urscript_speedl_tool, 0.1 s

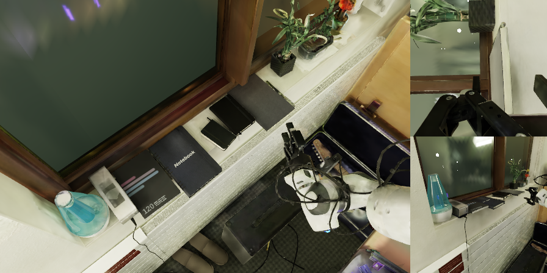R 278 929 501, -21 1 98, 0 100 -1, 66. Camera 944, 0 89 46, 100 0 0

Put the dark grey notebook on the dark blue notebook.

speedl(in_tool([-0.010, 0.017, 0.098, 0.06, -0.01, -0.01]), a=5)
rq_move(64)
